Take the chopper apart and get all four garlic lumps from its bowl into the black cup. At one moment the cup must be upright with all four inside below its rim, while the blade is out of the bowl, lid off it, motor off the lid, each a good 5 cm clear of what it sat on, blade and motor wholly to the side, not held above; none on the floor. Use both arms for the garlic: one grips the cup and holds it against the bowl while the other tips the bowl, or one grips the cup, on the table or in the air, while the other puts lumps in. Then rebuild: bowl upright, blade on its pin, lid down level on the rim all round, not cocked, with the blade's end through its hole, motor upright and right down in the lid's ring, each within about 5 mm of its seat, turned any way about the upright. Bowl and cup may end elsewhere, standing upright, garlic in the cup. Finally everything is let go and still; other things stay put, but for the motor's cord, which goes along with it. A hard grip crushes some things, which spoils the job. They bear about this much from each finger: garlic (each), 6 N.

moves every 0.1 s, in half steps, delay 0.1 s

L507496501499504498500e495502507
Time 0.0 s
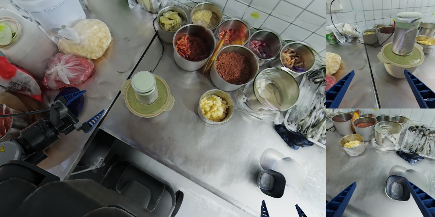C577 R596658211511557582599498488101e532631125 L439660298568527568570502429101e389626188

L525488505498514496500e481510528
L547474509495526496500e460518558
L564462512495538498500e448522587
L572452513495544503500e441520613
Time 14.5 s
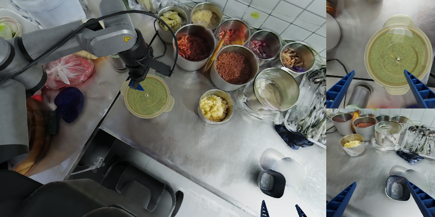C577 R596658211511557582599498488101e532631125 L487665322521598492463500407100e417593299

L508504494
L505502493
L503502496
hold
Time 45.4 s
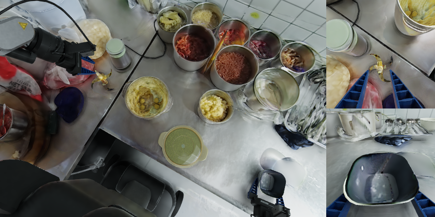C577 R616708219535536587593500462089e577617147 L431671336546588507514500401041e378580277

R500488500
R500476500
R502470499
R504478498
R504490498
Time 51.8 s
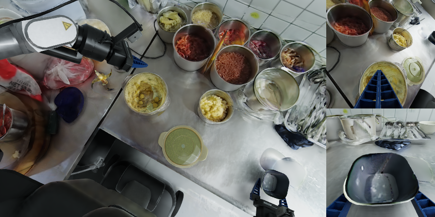C577 R616703219535536587593500462089e579613146 L487651329573568502532468411000e390578288

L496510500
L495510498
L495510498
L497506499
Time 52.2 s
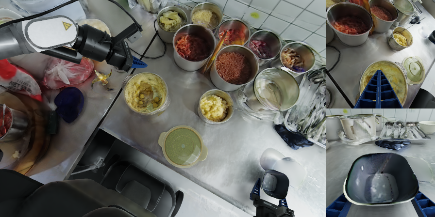C577 R616703219535536587593500462089e579613146 L487651329573568502532468411000e390578288

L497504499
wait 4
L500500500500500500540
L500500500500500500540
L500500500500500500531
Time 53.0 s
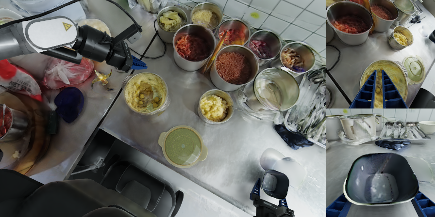C577 R616703219535536587593500462089e579613146 L486652329573569502533468411031e390578288

L500500500500500500511
hold
hold
hold
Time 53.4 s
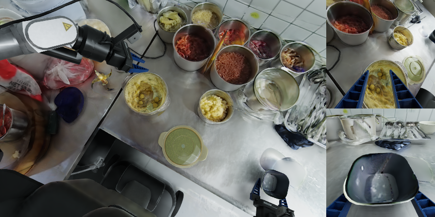C577 R616703219535536587593500462089e579613146 L486652329573569502533468411041e390579288

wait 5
L495510503e501506502
L480536510e502518504
L466566517498500501500e501534506
L454588515e501546506
L447594511e499550503
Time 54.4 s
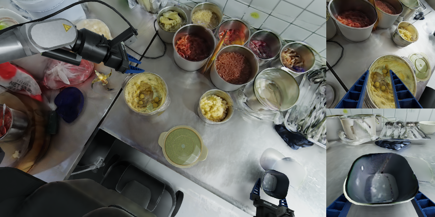C577 R616703219535536587593500462089e579613146 L479663332572569502532470410041e390583288

L450584508e497544499
L469556500e497530499
L490522498e500514500
L504502498
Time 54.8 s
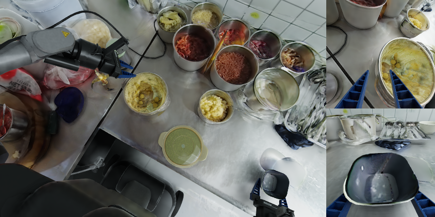C577 R616703219535536587593500462089e579613146 L471675333572569502533469411041e389589288

L508498498
L507500496
L507500496
L504500500
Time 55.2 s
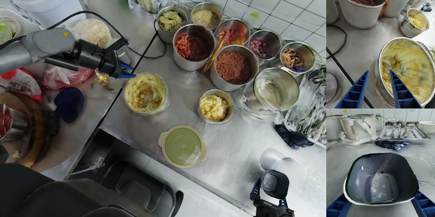C577 R616703219535536587593500462089e579613146 L472675333572569502533469411041e389590288

L502500499
hold
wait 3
L515514503e510512506
L550548506e537538519
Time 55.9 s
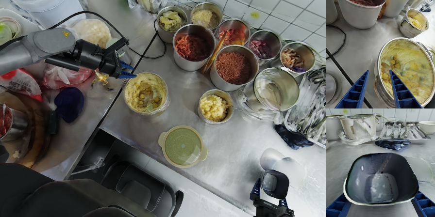C577 R616703219535536587593500462089e579613146 L473676333572569502533469411041e392592289

L579574500e559558528
L571562493e554548522
L534528496e525522510
L506504504
